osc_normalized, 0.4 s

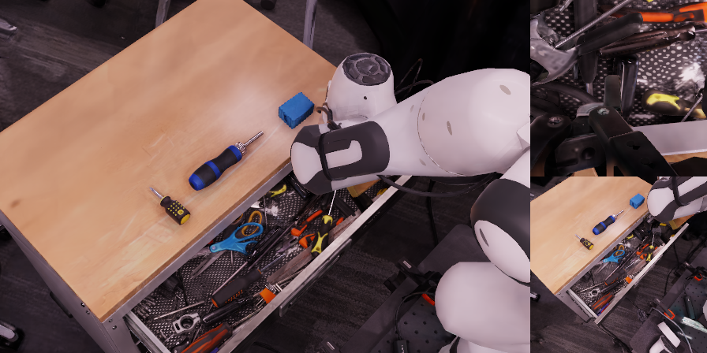R 421 -67 33, 13 1 -99, 5 100 1, 46. Camera 23 464 1088, 38 -36 -85, -68 -73 0

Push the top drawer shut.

[-0.238, 0.139, -0.080, -0.002, 0.081, 0.032, -0.12]
